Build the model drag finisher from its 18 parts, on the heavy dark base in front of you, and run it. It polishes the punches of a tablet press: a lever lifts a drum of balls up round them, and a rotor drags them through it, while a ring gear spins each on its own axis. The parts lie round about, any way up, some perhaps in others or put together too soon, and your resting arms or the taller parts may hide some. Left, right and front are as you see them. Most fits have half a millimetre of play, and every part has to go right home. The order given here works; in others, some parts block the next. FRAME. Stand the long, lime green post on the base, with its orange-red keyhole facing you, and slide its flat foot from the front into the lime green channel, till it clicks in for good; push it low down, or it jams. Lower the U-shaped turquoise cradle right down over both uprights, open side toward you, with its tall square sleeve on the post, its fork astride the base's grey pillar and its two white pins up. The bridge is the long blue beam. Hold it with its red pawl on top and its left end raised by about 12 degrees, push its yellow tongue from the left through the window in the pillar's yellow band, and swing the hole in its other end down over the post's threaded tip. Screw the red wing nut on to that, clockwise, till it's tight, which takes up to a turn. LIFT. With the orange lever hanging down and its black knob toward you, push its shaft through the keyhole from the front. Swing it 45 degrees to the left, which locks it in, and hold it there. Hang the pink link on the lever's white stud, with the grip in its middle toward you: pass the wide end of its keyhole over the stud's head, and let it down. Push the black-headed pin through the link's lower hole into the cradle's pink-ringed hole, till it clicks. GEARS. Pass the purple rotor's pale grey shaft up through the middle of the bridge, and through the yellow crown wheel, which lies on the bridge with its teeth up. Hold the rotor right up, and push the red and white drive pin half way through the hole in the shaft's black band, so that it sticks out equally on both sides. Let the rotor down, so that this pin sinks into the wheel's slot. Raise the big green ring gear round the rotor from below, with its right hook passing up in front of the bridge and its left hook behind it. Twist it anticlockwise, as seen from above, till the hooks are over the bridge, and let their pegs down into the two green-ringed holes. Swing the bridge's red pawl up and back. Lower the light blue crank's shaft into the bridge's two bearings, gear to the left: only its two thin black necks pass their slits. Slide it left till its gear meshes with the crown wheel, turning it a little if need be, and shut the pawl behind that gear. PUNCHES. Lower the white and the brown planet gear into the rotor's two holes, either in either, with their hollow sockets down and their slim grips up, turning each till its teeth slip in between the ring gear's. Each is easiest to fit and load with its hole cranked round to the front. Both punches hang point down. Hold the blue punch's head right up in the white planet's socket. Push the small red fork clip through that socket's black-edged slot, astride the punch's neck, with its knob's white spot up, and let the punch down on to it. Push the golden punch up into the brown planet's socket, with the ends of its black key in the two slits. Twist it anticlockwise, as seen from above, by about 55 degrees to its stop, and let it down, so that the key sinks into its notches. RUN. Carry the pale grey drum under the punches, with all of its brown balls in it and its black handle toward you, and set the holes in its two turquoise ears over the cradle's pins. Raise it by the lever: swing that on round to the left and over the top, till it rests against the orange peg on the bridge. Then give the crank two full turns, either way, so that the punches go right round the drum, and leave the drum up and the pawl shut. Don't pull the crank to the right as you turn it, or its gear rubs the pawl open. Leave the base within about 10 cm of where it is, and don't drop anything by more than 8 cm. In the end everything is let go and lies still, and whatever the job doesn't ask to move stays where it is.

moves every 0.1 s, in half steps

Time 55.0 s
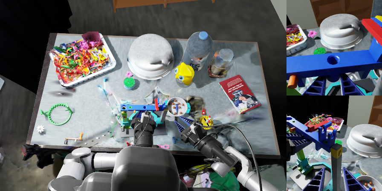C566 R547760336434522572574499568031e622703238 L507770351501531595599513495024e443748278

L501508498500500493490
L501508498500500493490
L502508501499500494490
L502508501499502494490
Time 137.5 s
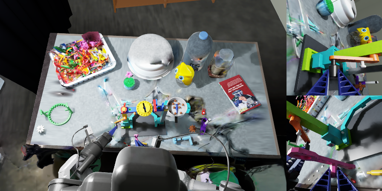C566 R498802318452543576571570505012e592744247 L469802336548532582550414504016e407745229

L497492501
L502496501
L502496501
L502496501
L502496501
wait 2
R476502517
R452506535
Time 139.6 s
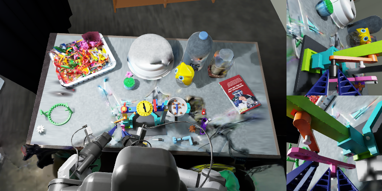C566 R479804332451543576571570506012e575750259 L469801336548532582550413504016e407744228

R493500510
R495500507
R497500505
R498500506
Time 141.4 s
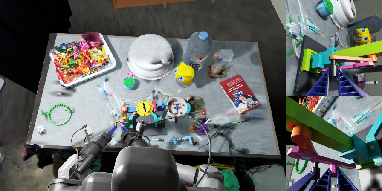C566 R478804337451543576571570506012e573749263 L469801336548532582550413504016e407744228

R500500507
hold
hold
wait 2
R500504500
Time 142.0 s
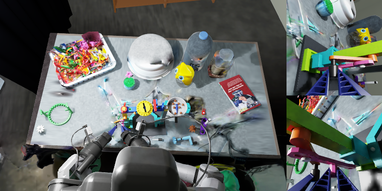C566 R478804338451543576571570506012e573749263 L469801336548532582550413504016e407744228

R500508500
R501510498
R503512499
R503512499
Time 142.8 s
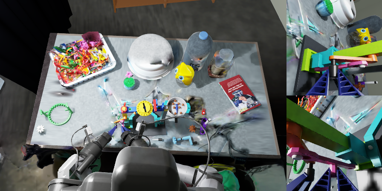C566 R478806338451543576571570506012e572750262 L469801336548532582550413504016e407744228

hold
R500500500499500502514
R500500500499500502514
R503502499500500500511
R503502499
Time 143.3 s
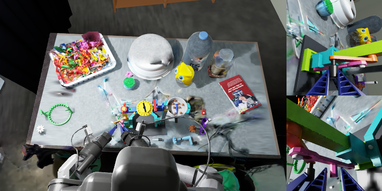C566 R478806338451543576571570506024e572750262 L469801336548532582550413504016e407744228

hold
hold
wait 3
R512484479498500496500
R525470457497500493500
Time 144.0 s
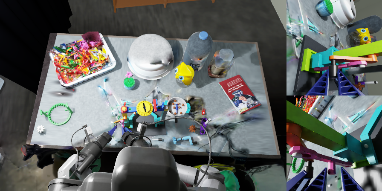C566 R481805336452545576572569505024e575749263 L469801336548532582550413504016e407744228

R511460452498492482500
R500462458496488471500
R492456470494484469500
R496464471492482470500
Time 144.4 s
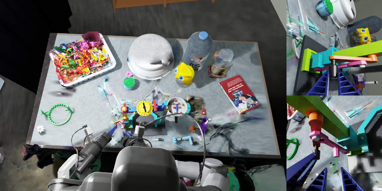C566 R482799328457556570583555507024e578745269 L469801336548532582550413504016e407744228

R501468477493480471500e499474548
R503472478494476474500e496472544
R506476485492476477500
R507478490492474477500
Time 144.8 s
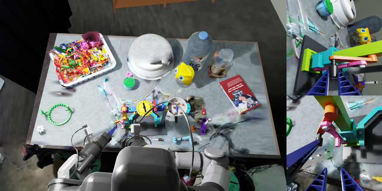C566 R484795323459571557591537520024e578737280 L469801336548532582550413504016e407744228

R509484494493472478500
R511488495492470480500
R514492497491470482500
R516492501491470484500
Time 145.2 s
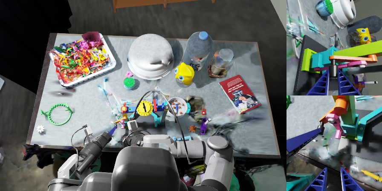C566 R486793320458581542589526538024e580727289 L469801336548532582550413504016e407744228

R522498500493468485505e516460523
R524500500495468487505e515464517
R529504496494468488500
R531504497492466490500
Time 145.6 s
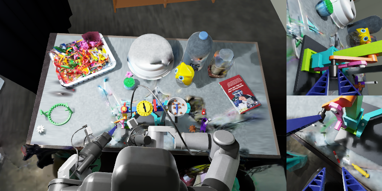C566 R492794319457587526579521558029e583719293 L469801336548532582550413504016e407744228

R537510496492466490500
R540512498494466491500
R547516496496466492500
R550518498497466493500
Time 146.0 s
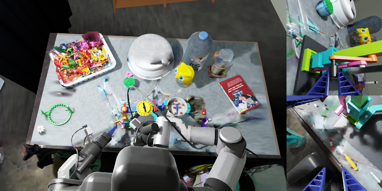C566 R500796317458590511562520576029e587712294 L469801336548532582550413504016e407744228

R553524498499466494500
R554526499499466497500e524498487
R559532502501466496500e524504483
R561538506504466498500
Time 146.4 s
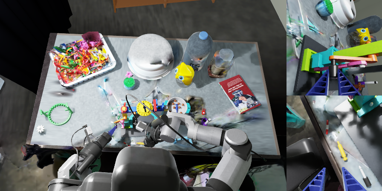C566 R510801317458591501543519588029e592710292 L469801336548532582550413504016e407744228

R562542509506468499500
R562546512508472498500
R545534509506482499500
R542536510507484500500
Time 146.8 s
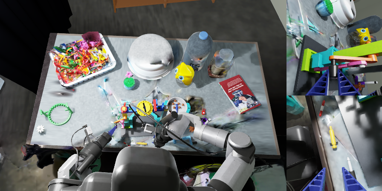C566 R522809320458591498522512597029e595712289 L469801336548532582550413504016e407744228

R544540513512480501500
R551544511508482498500
R528524505504490498500
R522520508506494499500
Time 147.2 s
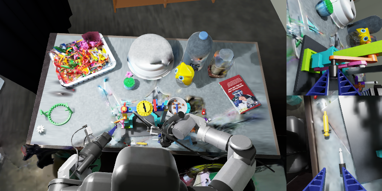C566 R529816322459591499511506599029e597714287 L469801336548532582550413504016e407744228

R520522509507490500500
R525524505504492501500
R518518505504494501500
R514516505504496501500
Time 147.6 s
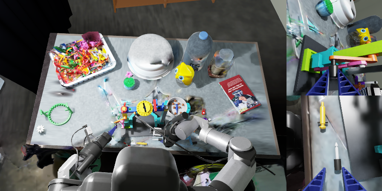C566 R533820324458591500505502600029e597715285 L469801336548532582550413504016e407744228

R512512504504496501500
R511510502503496499500
R509508504
R504506501
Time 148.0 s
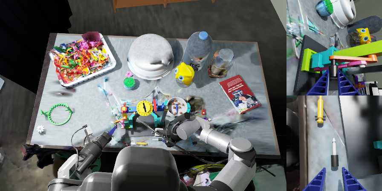C566 R535821325458591501503500600029e598716285 L469801336548532582550413504016e407744228

R503506499502496501500
R504506501
R506508502503498499500
R503504502
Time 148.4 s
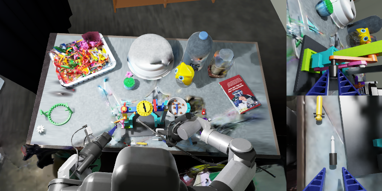C566 R536822325458591502502498600029e598716284 L469801336548532582550413504016e407744228

hold
R499502497
R499502497
R499502497
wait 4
R491520499
R482538497
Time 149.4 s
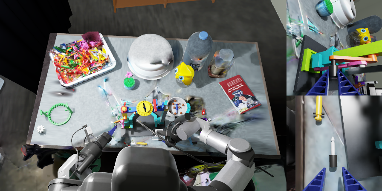C566 R535825325458591502501498600029e596718284 L469801336548532582550413504016e407744228

R485540497
R490534500
R496520502
R497508501
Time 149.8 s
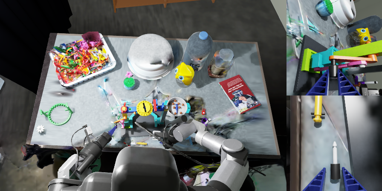C566 R533831325458591502501499600029e593722285 L469801336548532582550413504016e407744228

R501500503500500500472
R499500502499500502472
R502500501500500500485
R502500501500500500487
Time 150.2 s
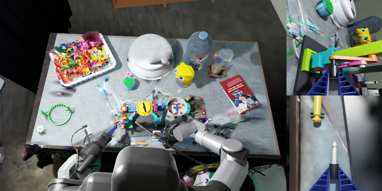C566 R533831325458591501501499600015e592722285 L469801336548532582550413504016e407744228

R500500500500500500487
R500500500500500500487
hold
hold
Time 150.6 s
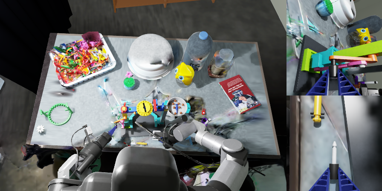C566 R533831325458591501501499600015e593722285 L469801336548532582550413504016e407744228

R500474500
R500448500
R498456503
R496478502
